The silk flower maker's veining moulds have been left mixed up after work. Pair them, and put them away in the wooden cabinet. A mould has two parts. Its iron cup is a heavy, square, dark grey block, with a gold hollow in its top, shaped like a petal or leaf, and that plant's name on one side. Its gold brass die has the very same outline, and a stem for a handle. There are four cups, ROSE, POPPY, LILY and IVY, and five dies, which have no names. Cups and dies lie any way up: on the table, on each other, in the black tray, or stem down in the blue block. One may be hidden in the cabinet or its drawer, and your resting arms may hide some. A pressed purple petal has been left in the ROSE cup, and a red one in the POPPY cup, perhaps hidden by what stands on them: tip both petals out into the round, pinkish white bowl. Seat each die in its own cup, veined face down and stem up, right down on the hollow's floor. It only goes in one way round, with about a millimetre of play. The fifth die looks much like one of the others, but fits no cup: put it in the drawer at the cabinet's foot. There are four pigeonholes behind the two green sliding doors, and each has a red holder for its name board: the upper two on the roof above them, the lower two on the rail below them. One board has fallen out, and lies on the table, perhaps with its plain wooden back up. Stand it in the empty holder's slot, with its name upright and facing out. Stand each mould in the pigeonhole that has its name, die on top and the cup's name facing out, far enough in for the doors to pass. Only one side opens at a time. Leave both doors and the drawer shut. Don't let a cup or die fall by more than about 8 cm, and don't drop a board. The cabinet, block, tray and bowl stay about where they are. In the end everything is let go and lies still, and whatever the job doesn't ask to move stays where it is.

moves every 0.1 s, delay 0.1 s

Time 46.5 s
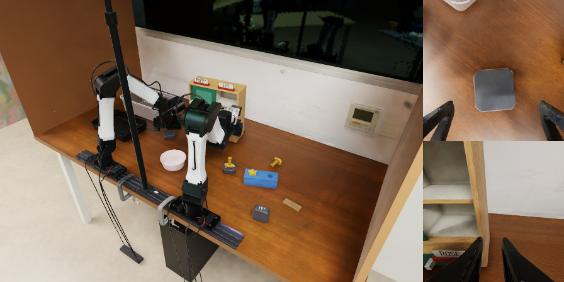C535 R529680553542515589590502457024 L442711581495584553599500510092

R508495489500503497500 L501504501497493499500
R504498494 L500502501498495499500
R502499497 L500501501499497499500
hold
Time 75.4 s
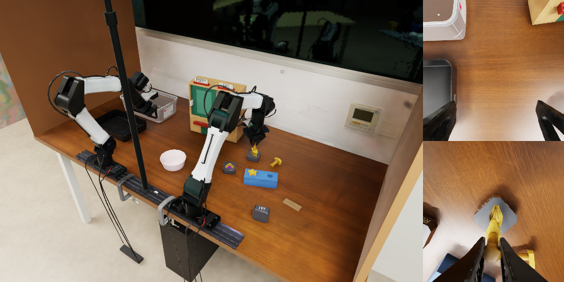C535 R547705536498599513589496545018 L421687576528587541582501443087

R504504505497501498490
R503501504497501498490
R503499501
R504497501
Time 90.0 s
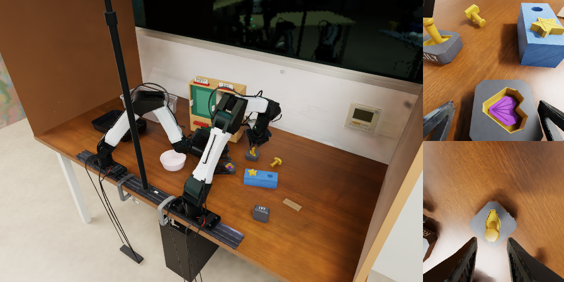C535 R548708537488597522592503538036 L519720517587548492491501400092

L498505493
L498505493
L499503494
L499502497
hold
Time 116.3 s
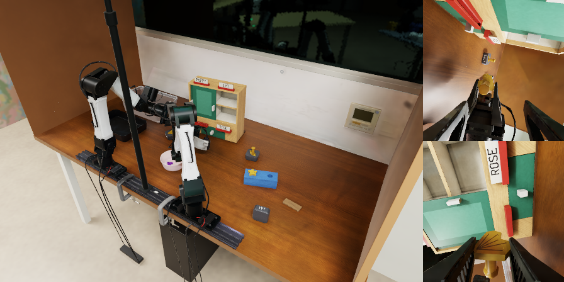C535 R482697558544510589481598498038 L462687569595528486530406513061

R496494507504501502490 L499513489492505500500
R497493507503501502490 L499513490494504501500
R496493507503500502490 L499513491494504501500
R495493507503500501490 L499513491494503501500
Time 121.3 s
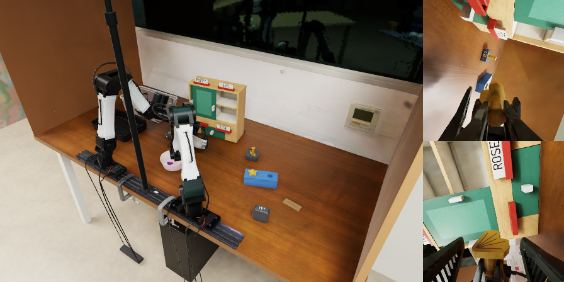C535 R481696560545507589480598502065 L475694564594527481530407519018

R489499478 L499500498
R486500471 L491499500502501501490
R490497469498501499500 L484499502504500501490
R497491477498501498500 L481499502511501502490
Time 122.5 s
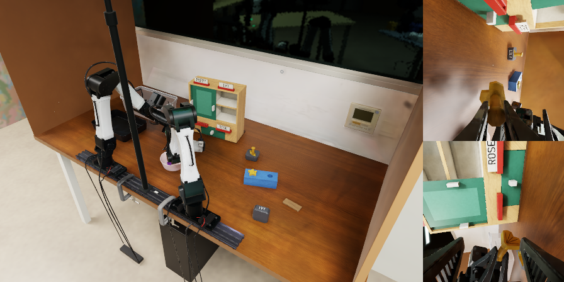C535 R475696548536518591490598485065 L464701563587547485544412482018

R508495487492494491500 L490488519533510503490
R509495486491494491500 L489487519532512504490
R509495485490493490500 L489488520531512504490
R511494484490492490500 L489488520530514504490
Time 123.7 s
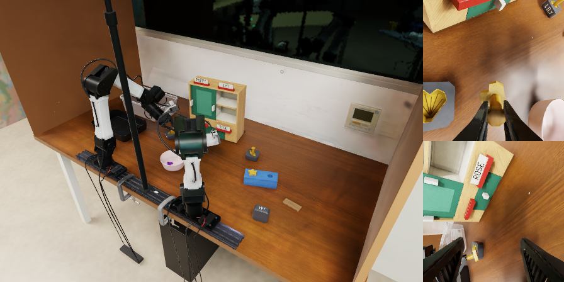C535 R490697531524553581526577442065 L451704571565575489532460414018

R522481487488483485500 L488493517520521506490
R524478488489482485500 L488496515518521506490
R525478488489482484500 L488497514516521506490
R525479487488481484500 L489496514515521506490
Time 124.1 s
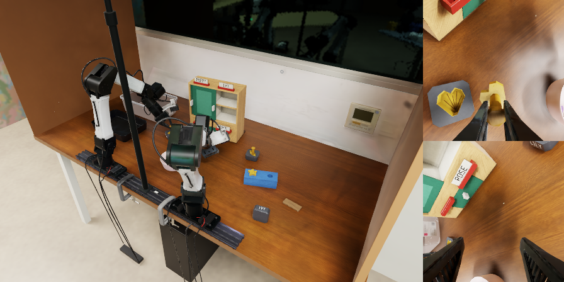C535 R498695524521565573539562432065 L448704573558581488516475405018

R526479487488481483500 L489495515514521506490
R527479487488481483500 L490494515513522506490
R528480486488481482500 L490494515513523506490
R529482486488481482500 L491494516512524505490
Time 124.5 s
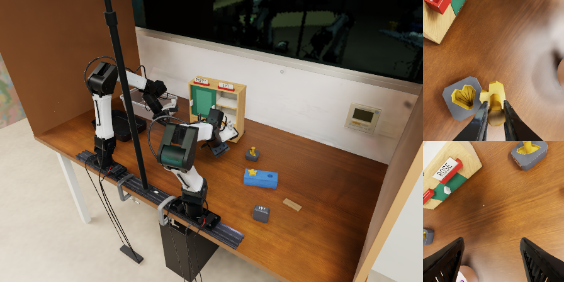C535 R507693517520576562556543429065 L445703575549586486495486401018

R529485486486482482500 L491494516511524505490
R520489492491486487500 L494495514508517503490
R519489493492487487500 L496497514506513502490
R519491490491489488500 L497499514503510502490
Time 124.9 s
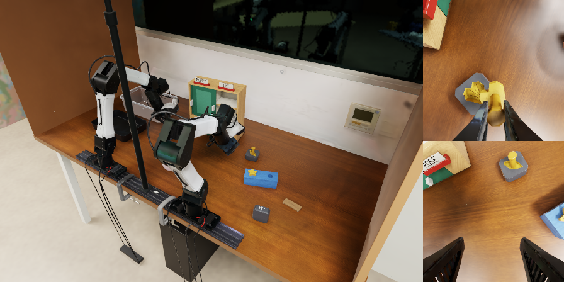C535 R515690511522582553570525433065 L443703578541590484474494404018

R520491490490490488500 L498500514502508503490
R515491494494493491500 L497499511501505502490
R513492495495494492500 L498501511
R513493494495496492500 L498502511498500501490
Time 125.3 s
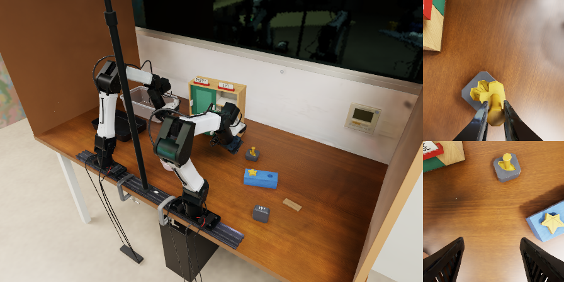C535 R518689509523585548578514438065 L444704581537591482466495406018

R514493495495497493500 L498503511497499501490
R513493495496497493500 L498503510497499501490
R513493495496498493500 L498502510497499501490
R513493494495498493500 L498500508
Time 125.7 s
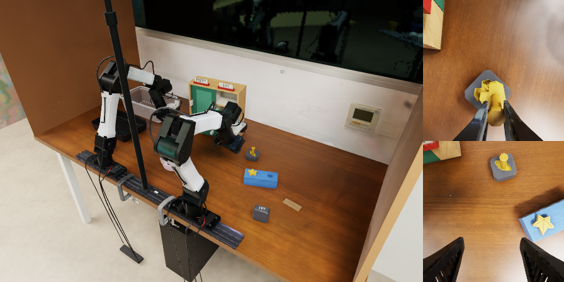C535 R520689507524586545581508441065 L444706583535592480465493407018

R514493493495498493500 L498498506
R513493495497498494500 L497496504
R510494497498499495500 L497495504
R507494498499500496500 L497495503
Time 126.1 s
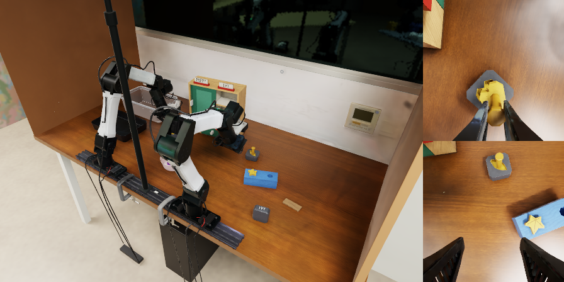C535 R522688506526587542582503443065 L444707584534592479464492407018

R507494498499501496500 L497496504
R506494499500501497500 L498497503
R506494499500501497500 L499498501
R505495499
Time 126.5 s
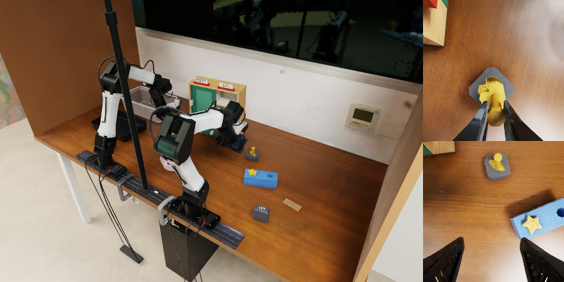C535 R523688506527587542583501444065 L443706585534592479466492406018

R504496499
R502498499
hold
hold
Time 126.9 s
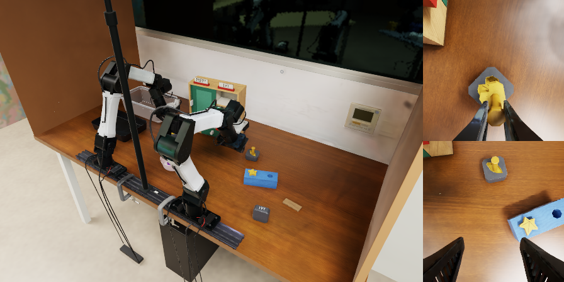C535 R524687505529587541582500443065 L443706585534592479466492407018

hold
L508498496501502499490
L513496493501504499490
L512495493501504499490
L511496494501503500490
L507499495
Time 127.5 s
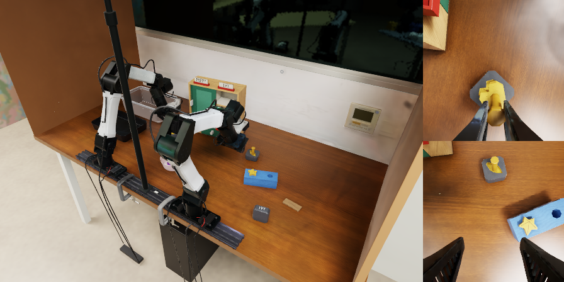C535 R524687505529587541582500443065 L445705585535591479464492407018

L502502498500500501490
L498506501499499501490
L496508501498498502490
L496510501498498502490
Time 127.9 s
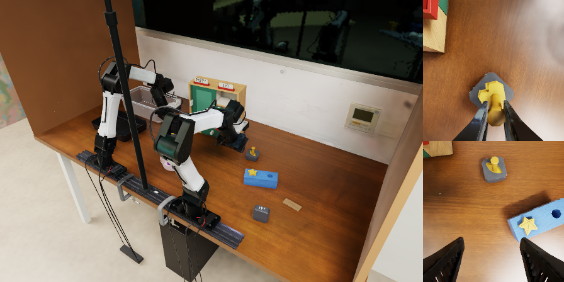C535 R524687505529586541582500443065 L445706584534591478463492407018

L496507502
L497506501499499501490
L498506499498499501490
L499507498
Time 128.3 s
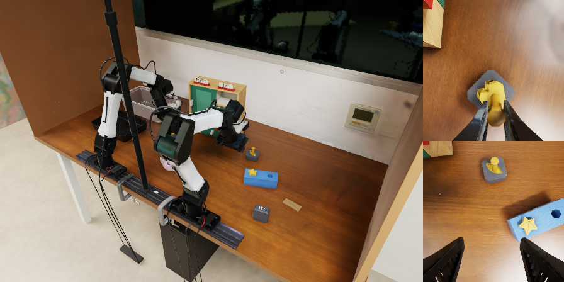C535 R524687505529586541582500443065 L444708585534591477465490407018

L499507498498500502490
L499507498
L499508498498500502490
L499505499
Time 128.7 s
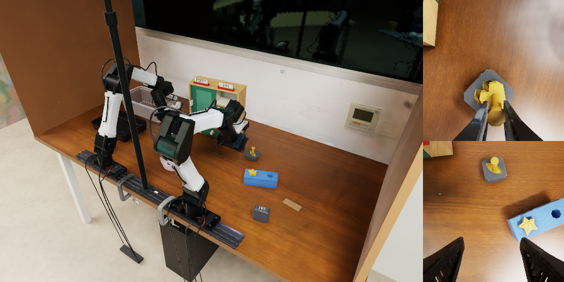C535 R524687505529586541582500443065 L444710584532591475465487407018

L500503499
L500502499
L500502499
L500502499
L500502499
L500502499
L500502499
L499502499
L499502500
L499502500
L499502500
L499502500
L499503501502504499490
L499503502503508498490
L497504504501504499490
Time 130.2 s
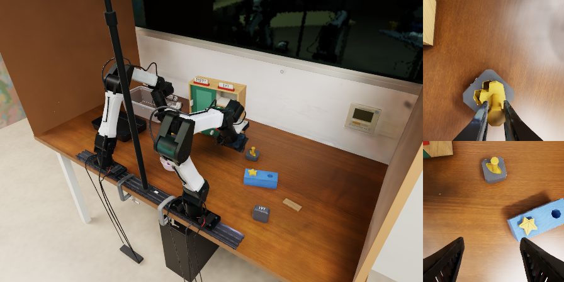C535 R524687505529586541582500443065 L444710584532591474464487408018

L496505506498498501490
L495505509497492502490
L495505511496488504490
L494505511499495503490
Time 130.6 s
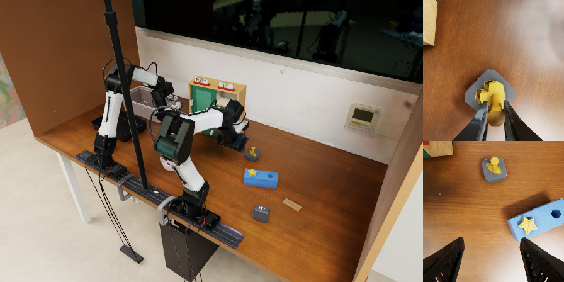C535 R524687505529586541582500443065 L444710585533590473466485407018

L494505511502502501490
L494504510505509499490
L493501510507513498490
L494499511505506499490
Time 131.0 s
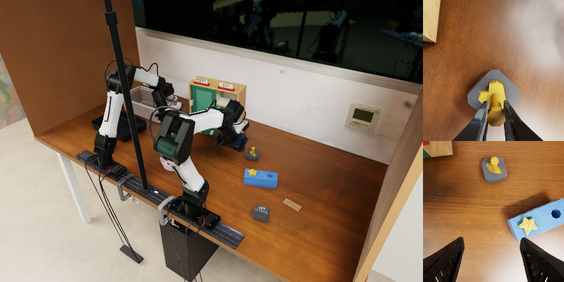C535 R524687505529586541582500443065 L444712587533590471465483408018

L494500511502498501490
L494501510500491503490
L494502510498487505490
L495504506500494504490
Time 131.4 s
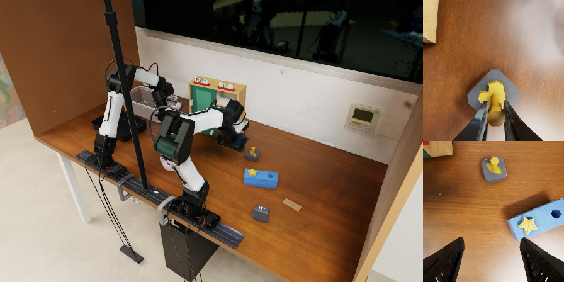C535 R524687505529586541582500443065 L444712587533590471464483408018

L497505503503501502490
L497505502503504501490
L497505499503503501490
L499505497503503501490
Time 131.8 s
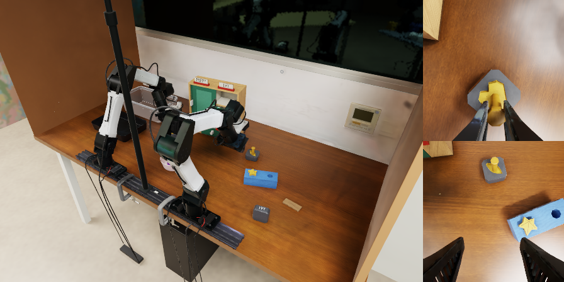C535 R524687505529586541582500443065 L444712587533590471467482407018

L500505494502503502490
L500504493502502502490
L500504494503502502490
L500504494503502501490
L500504494502503501490
L500504494502503501490
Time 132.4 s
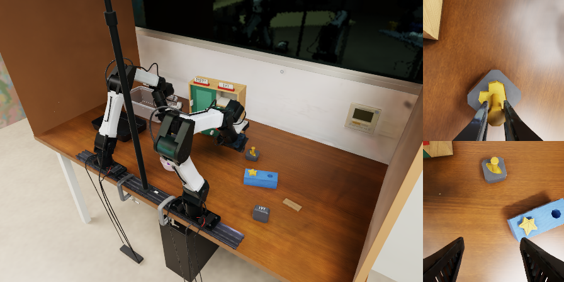C535 R524687505529586541582500443065 L444712587533590472468482407018

L500504494502503501490
L500504494502502501490
L500503494
L499503495
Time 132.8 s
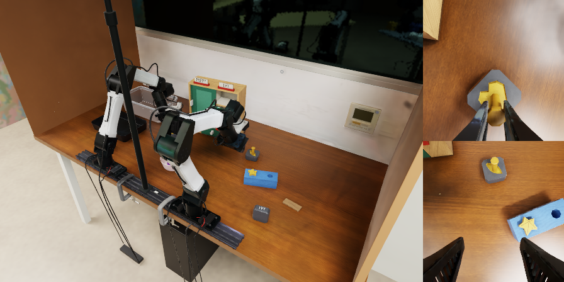C535 R524687505529586541582500443065 L444713587532591473467484407018

L499503495
L499502495
L499502495
L500502495
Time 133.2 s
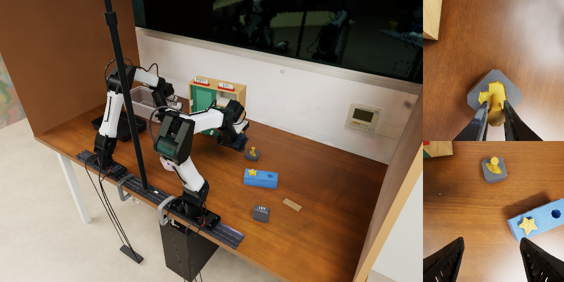C535 R524687505529586541582500443065 L444713587532591473467484407018

L499502495
L499502495
L499502496
L499502496
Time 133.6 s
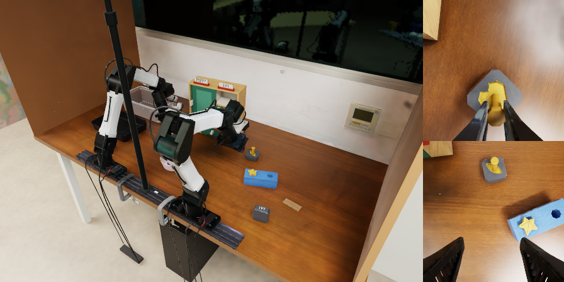C535 R524687505529586541582500443065 L444713587532591474467485407018

L499501496
L500501497
L500501498
L500501498
L500501498
L500501498
L500501498
L500501498
L500501498
L500501498
L500501498
L500501498
L500501498500501501490
L500501497502501502490
L500501497503501502490
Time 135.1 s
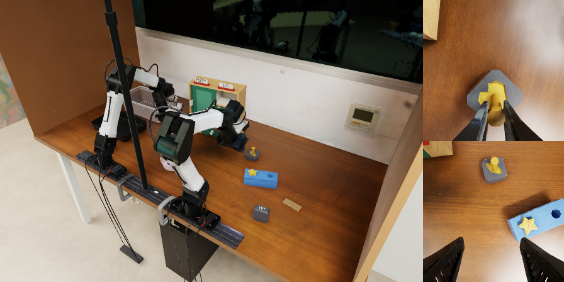C535 R524687505529586541582500443065 L444713587531592475466486407018

L500501498503500502490
L500501498503500502490
L500501498503499503490
L500501498503499503490
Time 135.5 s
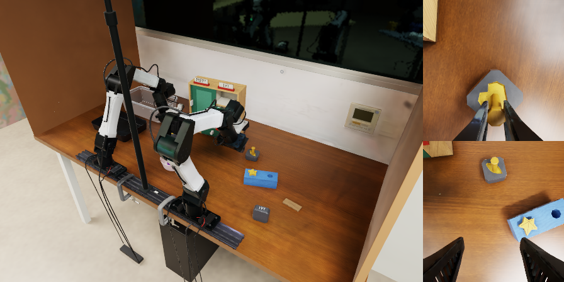C535 R524687505529586541582500443065 L445713586529593479464491407018

L500501498503498503490
L499501498503498503490
L499501498503498503490
L499501499503498503490
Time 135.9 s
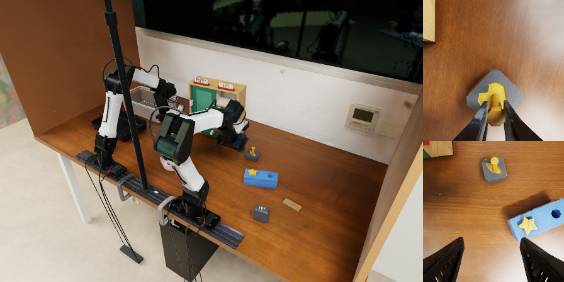C535 R524687505529586541582500443065 L445714586527595484464494407018

L499501499503498502490
L499501499503497502490
L498501499503497503490
L498501499503497503490
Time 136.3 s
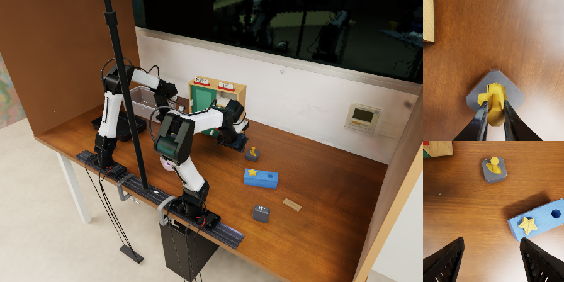C535 R524687505529586541582500443065 L445714586525596488463498407018

L498501499503497503490
L498501499502497503490
L498501500500497502490
L498501500499497502490
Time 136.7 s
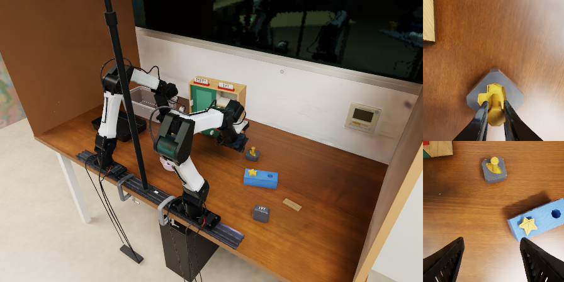C535 R524687505529586541582500443065 L445714585523597492463501407018

L498501500
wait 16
L499501501500498501519
L499501501500498501519
L495489503500497501515
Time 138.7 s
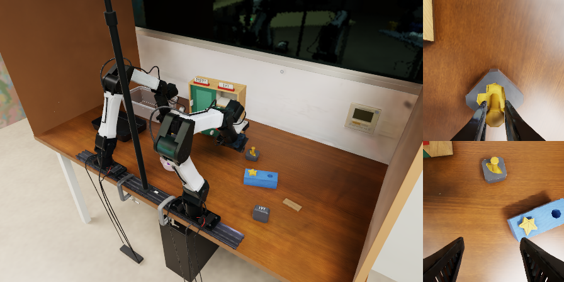C535 R524687505529586541582500443065 L445715584521597491463500407035

L493474510500496499500
L494471512502493493510
L497470515505489486510
L496472512505486481514
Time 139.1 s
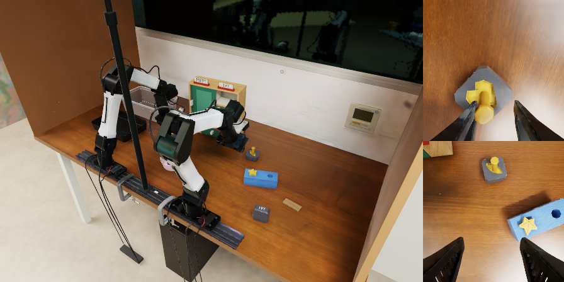C535 R524687505529586541582500443065 L443713583520597489465497406042

L496475507503485479509
L496481503501486480511
L496484501500488481507
L497485501500489483509
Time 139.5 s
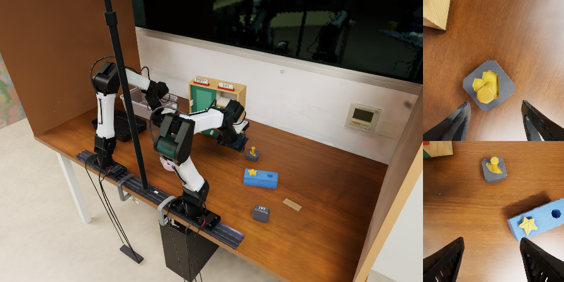C535 R524687505529586541582500443065 L440711584537593497478505403058

L497484502501490483506
L496484503502490483509
L495485502502490483507
L494487501501489483511
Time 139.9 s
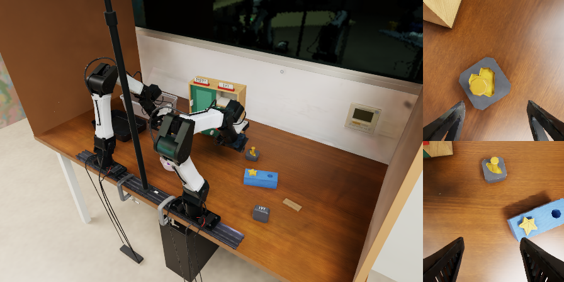C535 R524687505529586541582500443065 L438712582549587501488508401070

L494489501501489482508
L493490501501489482511
L493490500501489482507
L494490500500489482510
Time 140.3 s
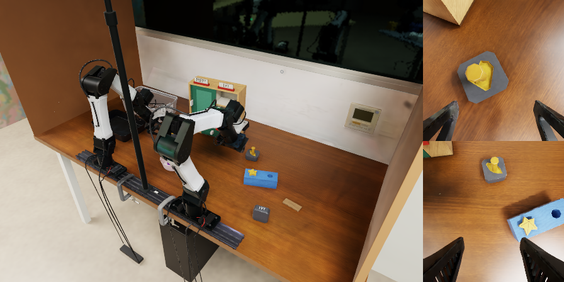C535 R524687505529586541582500443065 L435714580561578509502511401085

L495490500500490482507
L495490501500490483500
L495490501500491484500
L496490502501491485500
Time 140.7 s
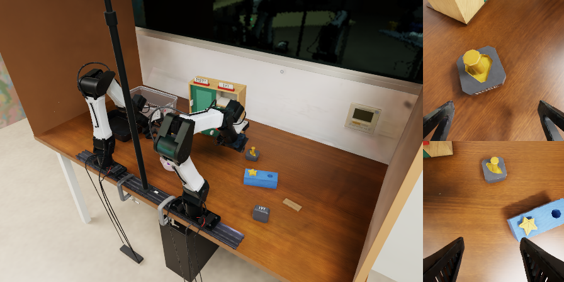C535 R524687505529586541582500443065 L432716579570569516513510401091

L497490503501492485500
L497490503500492486500
L497491503499493487500
L497494503499493488500
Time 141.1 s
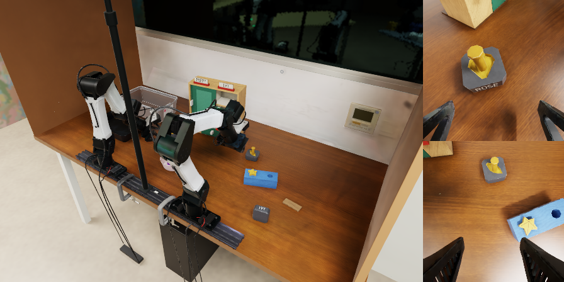C535 R524687505529586541582500443065 L431716578576561523521511403091

L497496503498494489500
L497498502497494491500
L497497503498494491500
L498496505499495491500
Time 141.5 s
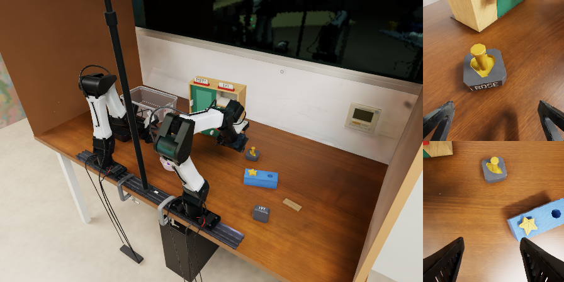C535 R524687505529586541582500443065 L431717578579554528528509404091

L498497505498495491500
L498497505498495492500
L498497504498495492500
L499497504499495492500
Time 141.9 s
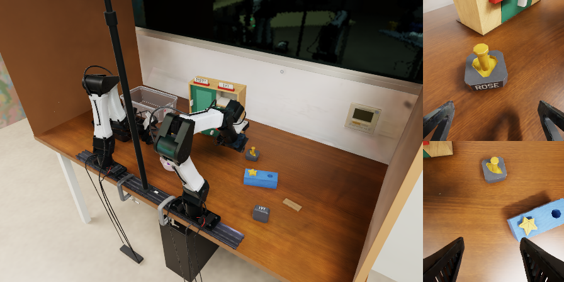C535 R524687505529586541582500443065 L431717578581549532533507406091

L500497504499496492500
L500497504498496493500
L500497504498496493500
L501496505499496493500
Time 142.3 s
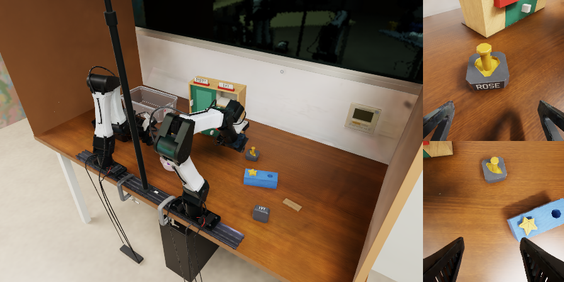C535 R524687505529586541582500443065 L431718578583544536537505407091

L501498505498496493500
L501498505498497494500
L501498504498497495500
L502496504500498495500
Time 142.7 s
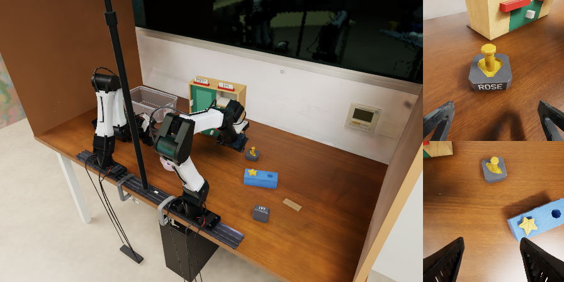C535 R524687505529586541582500443065 L431718578583540539541502409091

L502496505500498495500
L501497505500498497500
L501497505
L500495506
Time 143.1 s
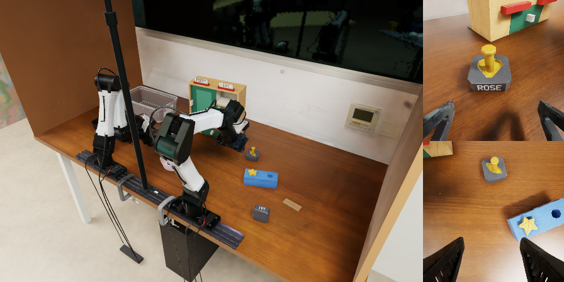C535 R524687505529586541582500443065 L432718578584538539542500409091

L500495507
L500496507
L500496507
L500497506
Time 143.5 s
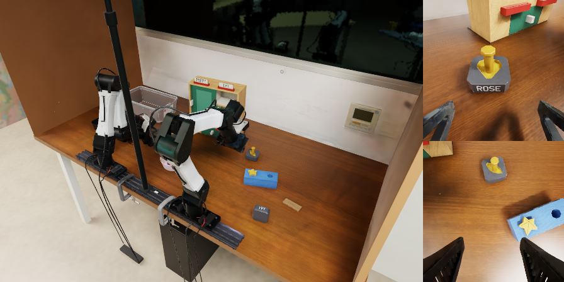C535 R524687505529586541582500443065 L432718578584537539543499410091

L500498505
L500498503
L499499502
hold
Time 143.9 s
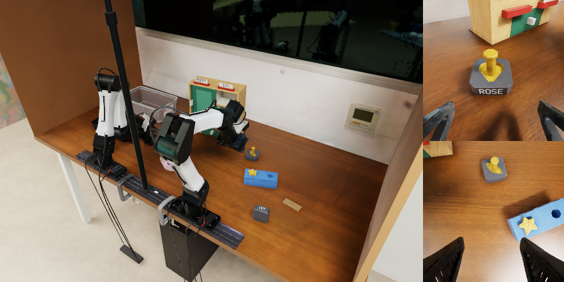C535 R524687505529586541582500443065 L432717579584536540543500410091

hold
L507501507
L513504511
L512505510499500500500
L513507505
L512507504
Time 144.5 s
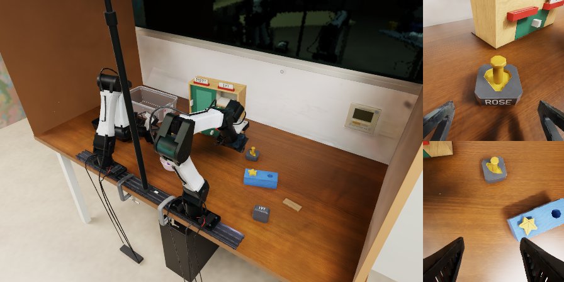C535 R524687505529586541582500443065 L435717583584535541543501410091

L513508503
L509505502
L508505502
L508505501
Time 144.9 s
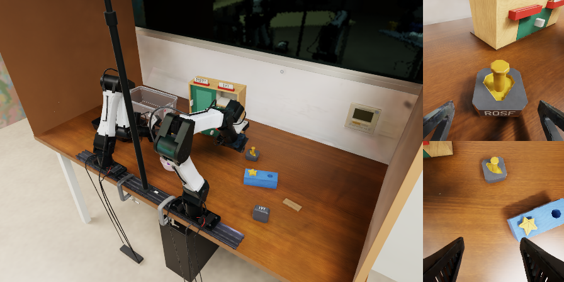C535 R524687505529586541582500443065 L438719585584535541543501410091

L509506501
L510505501
L509505501
L507504500
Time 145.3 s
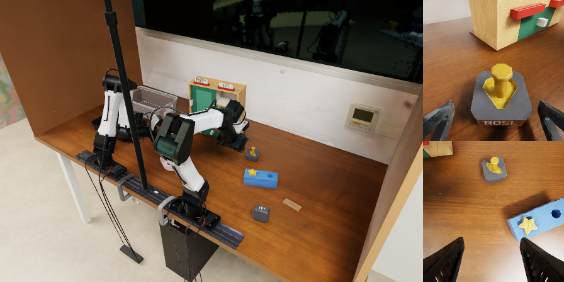C535 R524687505529586541582500443065 L440720586584536541543501410091

L504504499
L503503498
L503503497
L503502497
